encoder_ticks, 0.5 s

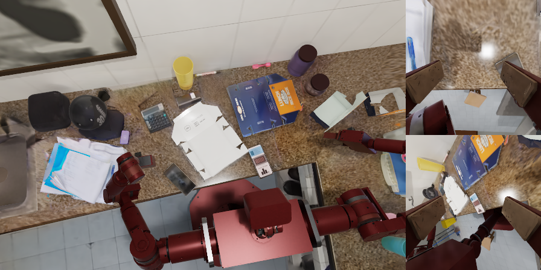R joints 72 11 -29 -115 123 75 66, 291 -388 311, 38 51 -78, -32 -71 -62, 74. L joints 19 66 -60 -113 -73 140 -65, 338 417 134, 1 -1 -100, 0 -100 1, 74. Camera 164 163 1345, 22 -4 -98, -17 -99 0
2867,2175,1720,738,3453,2904,2800,74,2262,2796,1367,766,1215,3639,1307,74

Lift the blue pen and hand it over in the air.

2588,2497,1790,777,3148,2933,2918,74,2262,2796,1367,766,1215,3639,1307,74
